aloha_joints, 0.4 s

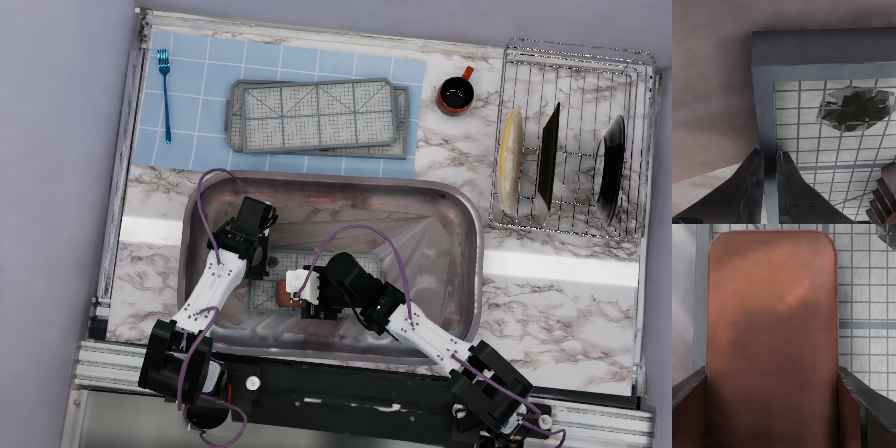R joints 56 109 64 2 -30 -26, 196 125 53, -8 80 -59, 100 8 -2, 52. L joints -14 92 53 -47 1 -16, 230 242 27, 5 -2 -100, 6 -100 3, 7. Camera 148 55 1505, 14 2 -99, 13 -99 0
[-0.237, 1.612, 0.924, -0.818, 0.026, -0.274, 0.08, 0.985, 1.910, 1.112, 0.041, -0.519, -0.448, 0.60]

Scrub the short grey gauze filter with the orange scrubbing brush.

[-0.229, 1.634, 0.908, -0.766, 0.012, -0.283, 0.00, 1.065, 2.033, 1.295, 0.006, -0.454, -0.369, 0.13]
